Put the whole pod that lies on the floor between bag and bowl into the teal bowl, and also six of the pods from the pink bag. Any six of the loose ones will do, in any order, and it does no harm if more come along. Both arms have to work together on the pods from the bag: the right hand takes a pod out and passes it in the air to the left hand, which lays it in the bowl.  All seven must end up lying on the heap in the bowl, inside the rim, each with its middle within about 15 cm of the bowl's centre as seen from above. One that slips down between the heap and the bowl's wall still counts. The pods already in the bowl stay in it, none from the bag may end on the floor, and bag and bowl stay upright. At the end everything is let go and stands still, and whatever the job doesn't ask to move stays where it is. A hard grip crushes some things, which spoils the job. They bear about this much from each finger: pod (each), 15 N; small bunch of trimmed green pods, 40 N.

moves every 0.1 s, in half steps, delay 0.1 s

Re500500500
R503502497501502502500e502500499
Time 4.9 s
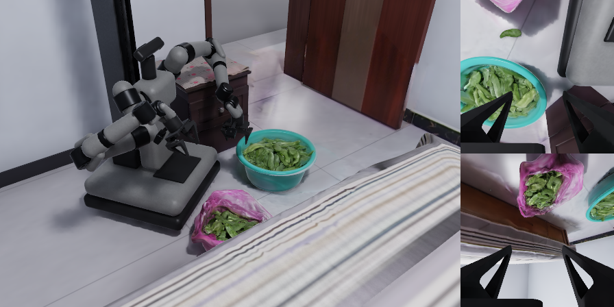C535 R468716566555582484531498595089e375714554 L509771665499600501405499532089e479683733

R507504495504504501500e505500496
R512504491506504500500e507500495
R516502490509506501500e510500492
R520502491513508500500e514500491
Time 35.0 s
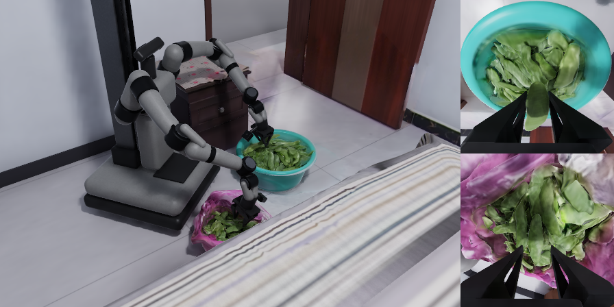C535 R511802563472596502569521431048e456702567 L543783679514598510442500581037e483682727

R503500503
R503500503
R501500504
R501500504
R498514505503498501495 L498522494
R496530506505498502495 L496542489
R489538504503500503495 L492552484
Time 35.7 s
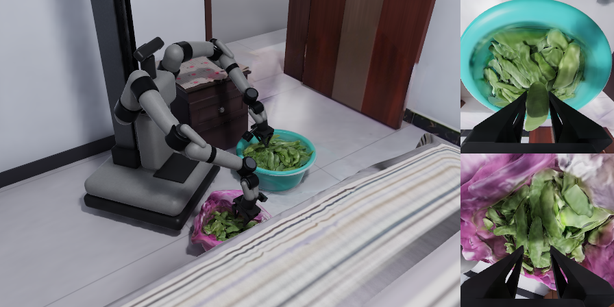C535 R512803564472596503569522431045e457703567 L543785680514598511441499581037e484683727

R487536505 L491548476
R494524502 L500530483
R500516500 L502518489
R502510495 L505508492
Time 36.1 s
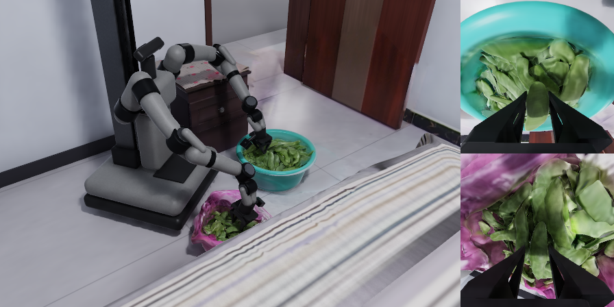C535 R509809565470595506568526431041e457707569 L541793678513599511441498581037e486688725

R504510494 L506506493
R504508494 L505502492499502496516
R504508494 L505500492499502496516
R504508494 L505498490497502497510
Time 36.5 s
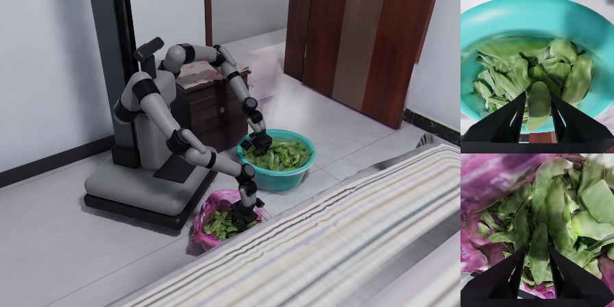C535 R509810565470595506568526431041e457707569 L541795678513598512441498581046e487689725

R504506494 L503498490
R504504494497498497495 L503496490
R504504492497498497495 L502494493
R504504492497498497495 L502474495
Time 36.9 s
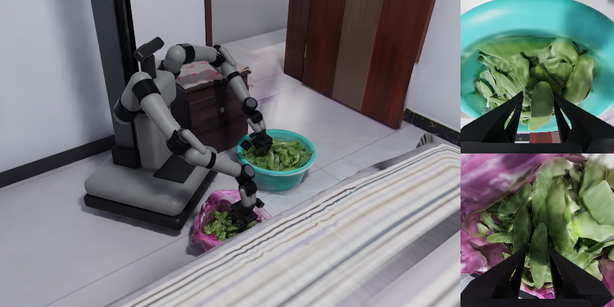C535 R509811566470595506568526431037e457708569 L542795677514598511441499581051e486689725

R502502495 L501456496
R501500497499500498495 L497438492
L493434498
R500500500500500500495 L485434493
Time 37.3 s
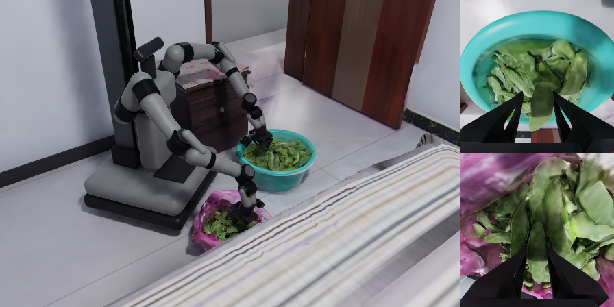C535 R509811565471596505569524432033e457708569 L541787675515598510443501582051e485685726

R499500498500500500508 L481434488
L485446493
L490458495
L494480502
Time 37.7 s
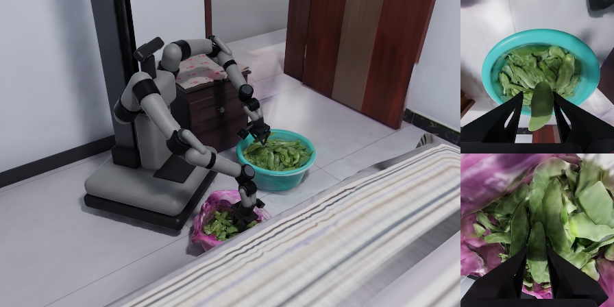C535 R509811565471596505569524432033e457708569 L538775672515598509443501582051e482679728

L497492503
L498498505
L498498505
L498498505
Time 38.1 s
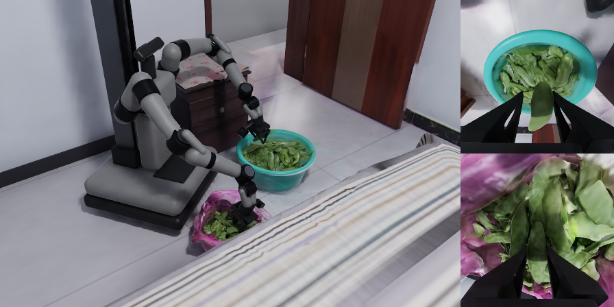C535 R509811565471596505569524432033e457708569 L537774672515598509443501582051e481678728

hold
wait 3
L503514503491500516500
L507530506481500530500
L518546515473498542500
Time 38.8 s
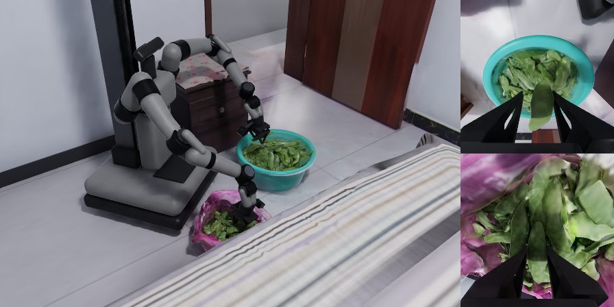C535 R509811565471596505569524432033e457708569 L537775673507600505442500582051e482679728

L510560511465500551500
L506560504468500546500
L501558502474502539500
L495552493484504525500
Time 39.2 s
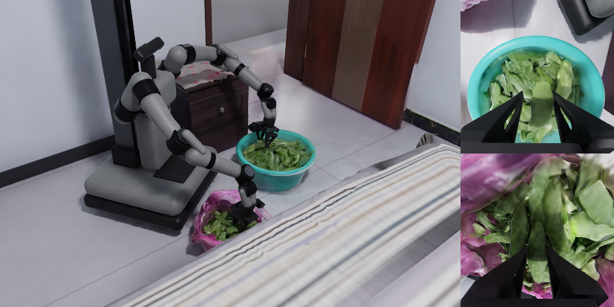C535 R509811565471596505569524432033e457708569 L541784677477596485441499581051e487690725

L495548487491502512500
L493542488
L499536492
L499526496499500498523
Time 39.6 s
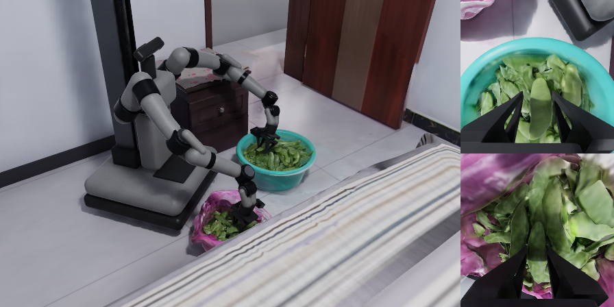C535 R509811565471596505569524432033e457708569 L540792676469593480442498581051e491699722

L500514494497500499523
L501504496497500499513
L499502498
L498498501
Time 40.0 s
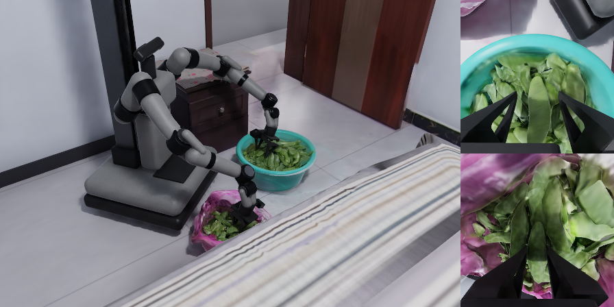C535 R509811565471596505569524432033e457708569 L540794677469593480442498581073e491700721

L496496501
L493486505
L495474510
L499460504
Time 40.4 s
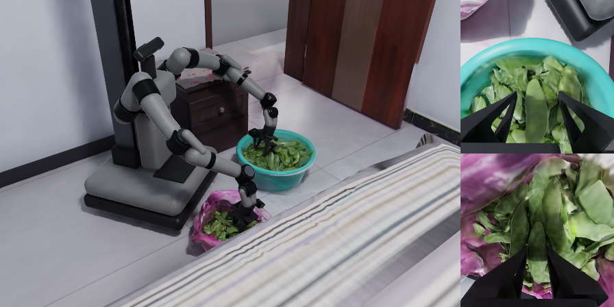C535 R509811565471596505569524432033e457708569 L538794677468593480443498582073e490699722

L501456502
L501458496
L501462497
L501478497
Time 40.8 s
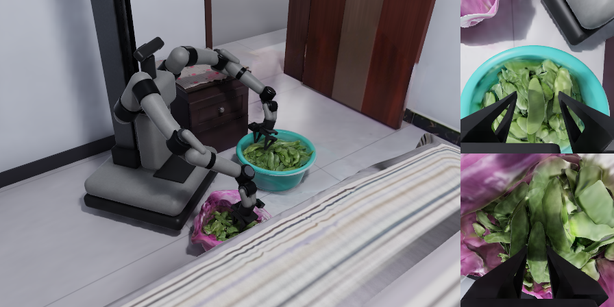C535 R509811565471596505569524432033e457708569 L538784677469593479443500582073e488693725

L500492500
hold
hold
hold
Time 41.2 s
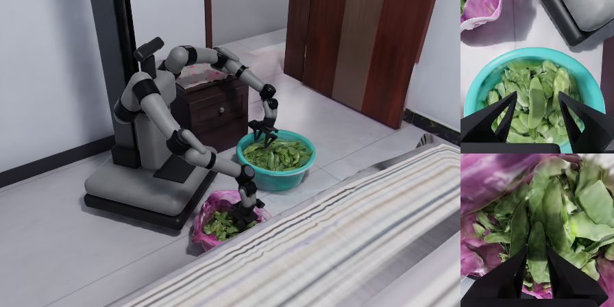C535 R509811565471596505569524432033e457708569 L538782677469593479443500582073e488692725

hold
R504480499 L493484475492496507495
R506460498 L488466451485492512495
R513432500 L483450425479490518495
R517414505504502499500 L482438415476488522495
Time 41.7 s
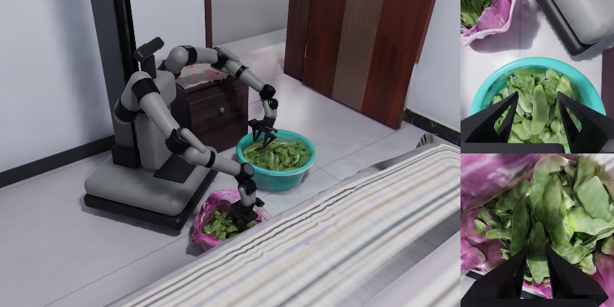C535 R509807563471596503570523432033e455705567 L535778671464589471439501579068e488692725

R511408517524504485500 L484432410473488520495
R502406523543506472500 L482432404473488520495
R496408508549510461500 L479434403474488522495
R491414499550512456500 L479436403475490524495
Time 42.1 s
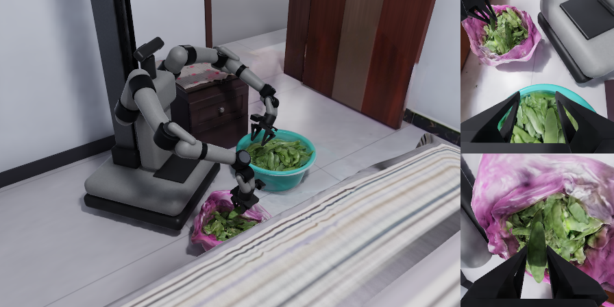C535 R511789569485596524572527436033e445695557 L531766654454575452430503572061e488691725

R491420505551512454500 L479440401473492525495
R487432511552512455500 L478442399473492525495
R489442510550512456500 L475450396473490525500
R493446509549512454500 L473460393474490527500
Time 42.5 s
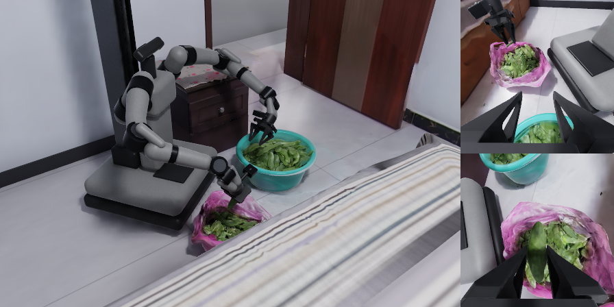C535 R511773572518580557577525441033e424690546 L527753635447556437424502566054e491693722

R493452511549512452500 L474468388474490527500
R491458512549514452500 L473470386474490527500
R491460512549514454500 L473474386474492527500
R494458513549514452500 L473476386474492527500
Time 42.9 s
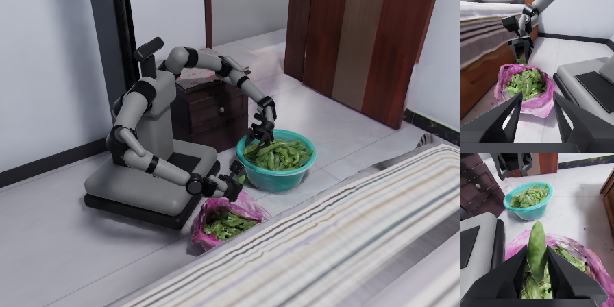C535 R510762574546544577580517442033e411692543 L522747614443533425420498560054e494700715

R497458514545514454500 L476478389475492526500
R495464515544514456500 L477482398477492525500
R496472512533510469500 L486486420482494520500
R495480515524504478500 L489488442488496513500
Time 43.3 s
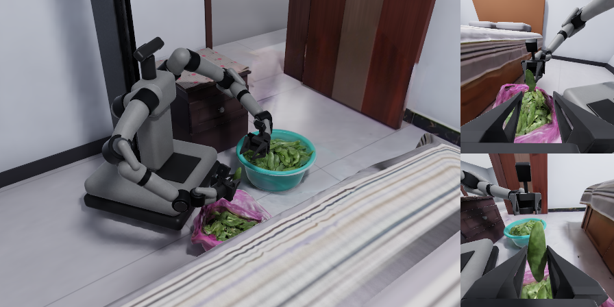C535 R509754576563506578577510437033e408700543 L517743596442512419419493558054e496710707

R498486511510498488500 L502494470494494507500
R501490508504496494500 L506496487
R501492508501496496500 L507498495
R501492508501496496500 L507498495
